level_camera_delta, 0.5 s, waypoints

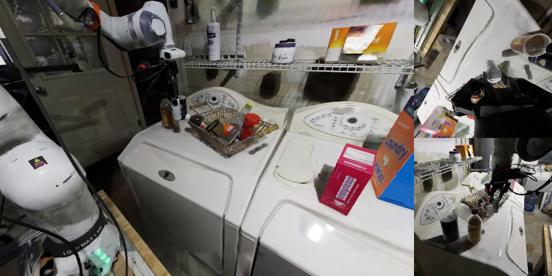R -149 227 710, 9 100 -2, -7 3 100, 41. Camera 423, -2 51 86, 100 4 0

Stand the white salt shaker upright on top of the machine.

R483574489503503501460
